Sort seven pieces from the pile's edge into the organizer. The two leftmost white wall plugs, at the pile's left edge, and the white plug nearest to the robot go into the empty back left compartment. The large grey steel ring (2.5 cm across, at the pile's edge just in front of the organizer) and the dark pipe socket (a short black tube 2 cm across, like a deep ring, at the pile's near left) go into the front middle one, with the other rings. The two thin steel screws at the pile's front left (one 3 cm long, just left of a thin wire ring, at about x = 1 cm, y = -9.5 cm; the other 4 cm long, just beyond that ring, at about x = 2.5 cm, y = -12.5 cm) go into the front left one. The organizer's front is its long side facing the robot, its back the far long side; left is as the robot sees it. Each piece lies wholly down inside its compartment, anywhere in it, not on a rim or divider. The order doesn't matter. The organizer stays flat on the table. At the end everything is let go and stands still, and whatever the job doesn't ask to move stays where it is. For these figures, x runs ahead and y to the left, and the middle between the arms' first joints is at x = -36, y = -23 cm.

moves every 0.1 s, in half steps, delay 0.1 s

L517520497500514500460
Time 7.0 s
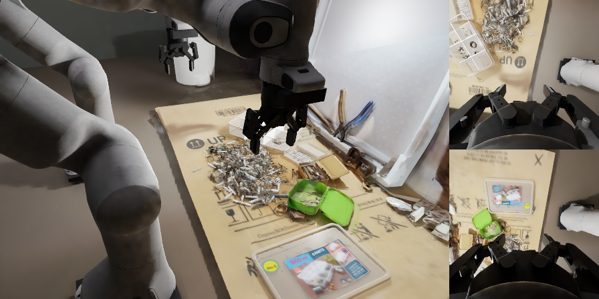C532 R530592396497600499410497456085e425506344 L461592533500600498412499452085e356508480

L532538495500528500460
L550562490500542500460
L559582486501552503460
L562592486499556504460
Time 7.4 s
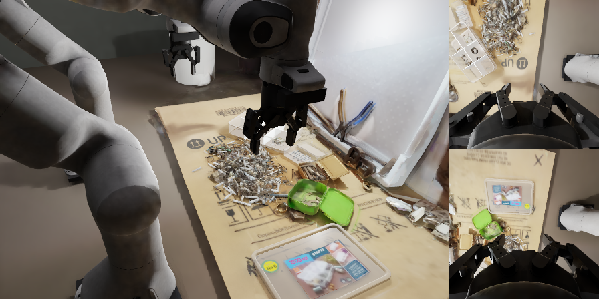C532 R530592396497600499410497456085e425506344 L465595532501600499407501463060e359506482

L563596489499558504462
L563594491499560504471
L564594494499560504480
L564592494501560503488
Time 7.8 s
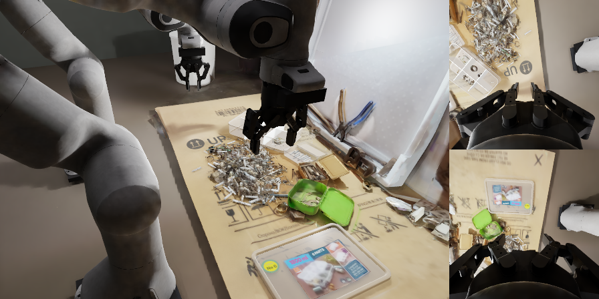C532 R530592396497600499410497456085e425506344 L474607530501600500400501490024e369502489

L567590494501558503500
L568588495501558503500
L570588496501560503500
L569590497502560504500
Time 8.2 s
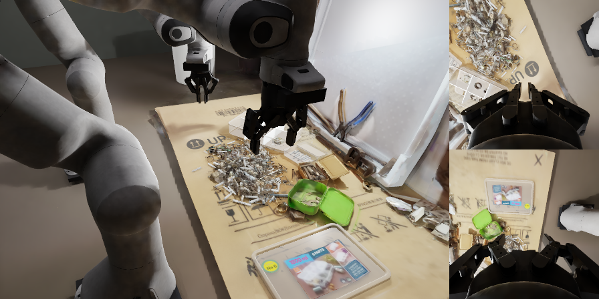C532 R530592396497600499410497456085e425506344 L483619528502600500402502519017e382499495

L568594499501560506500
L563598499501560506500
L559602501501558503500
L544578503501542503500
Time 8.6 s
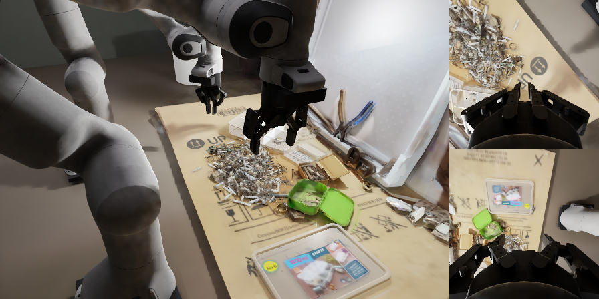C532 R530592396497600499410497456085e425506344 L491630526501600500412501547017e397499499

L537574503501538503500
L532568502499536502500
L531564501499536502500
L523552501499526502500
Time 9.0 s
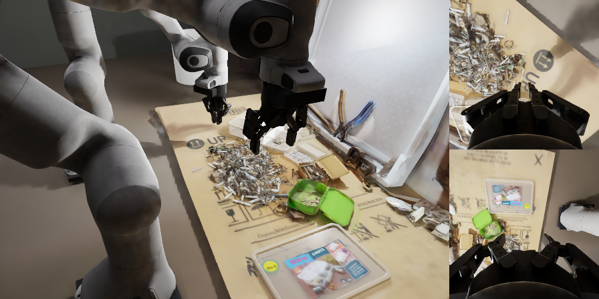C532 R530592396497600499410497456085e425506344 L495640526501600501422500563017e409502502

L520548499499518502500
L517544499499514502500
L514542497498512499500
L514540497498510499500
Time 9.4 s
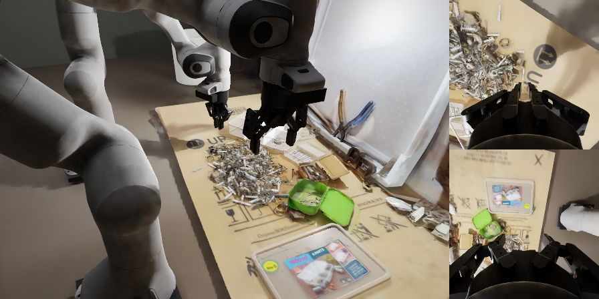C532 R530592396497600499410497456085e425506344 L497646526500600501429500570017e415504503

L512538496497508501500
L511536495497506501500
L511534495
L511534495497506501500
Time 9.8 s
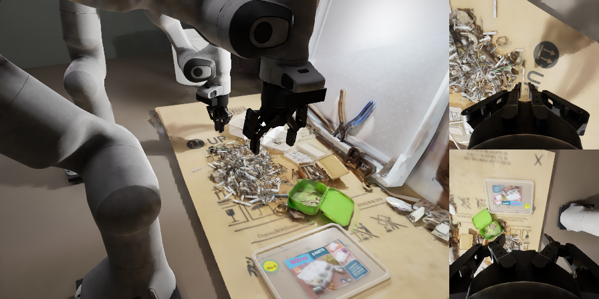C532 R530592396497600499410497456085e425506344 L497649527500600501430500572017e418505504

L511528495
L511522495
L511518495
L509514494
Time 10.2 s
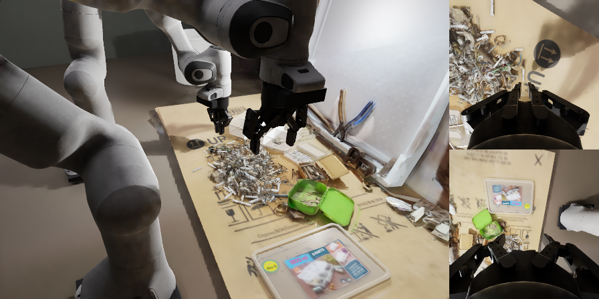C532 R530592396497600499410497456085e425506344 L498651527500600501431499573017e420506504

L509514494
L506512494
L505510496
L504506498
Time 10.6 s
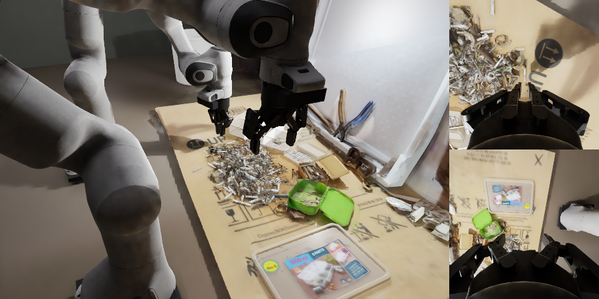C532 R530592396497600499410497456085e425506344 L499652526500600500432500573017e422506504

hold
hold
hold
hold
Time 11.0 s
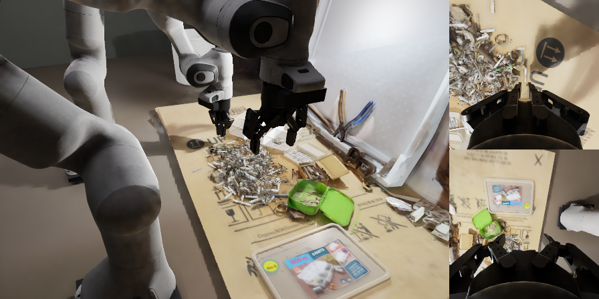C532 R530592396497600499410497456085e425506344 L499653526500600500432500574017e423507505

L497498501
L497498501
L497498501
L497498501
L497498501
L497498501
L494510501
L493522503500502500500
L492534502
L492540502
L493536503
L495532504
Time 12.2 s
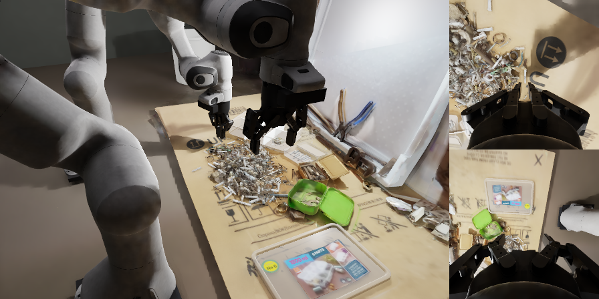C532 R530592396497600499410497456085e425506344 L499656526500600500433500574017e425508505

L496528502
L498524503
L498524503
L499524502
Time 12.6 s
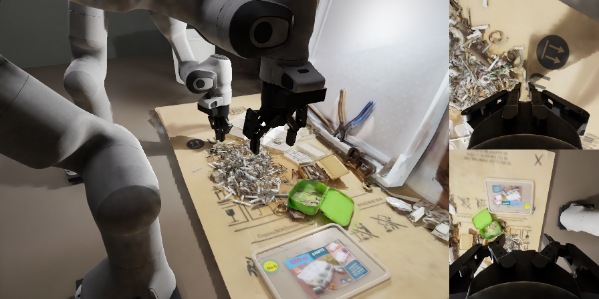C532 R530592396497600499410497456085e425506344 L498659526500600500433500574017e427509506

L501522503
L501520503
L501514503
L502510501
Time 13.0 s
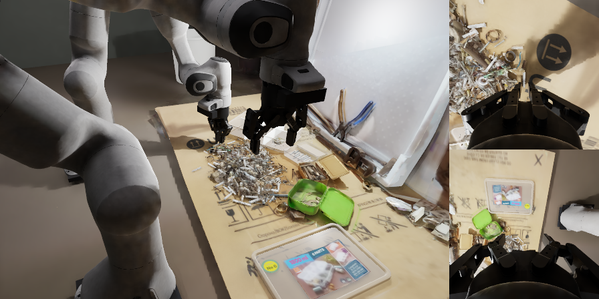C532 R530592396497600499410497456085e425506344 L498662526500600500433500574017e429510506

L503508502
L503508502
L503508502
L503506502
L503504502
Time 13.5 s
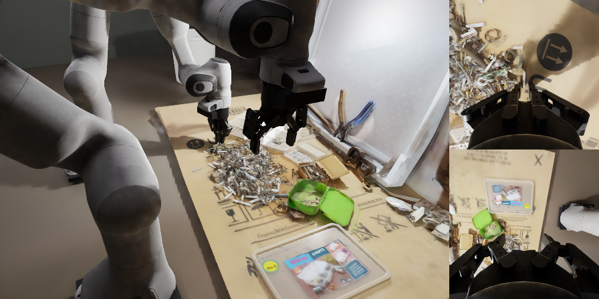C532 R530592396497600499410497456085e425506344 L498662526500600500433500574017e430510506

L503502502
hold
hold
hold
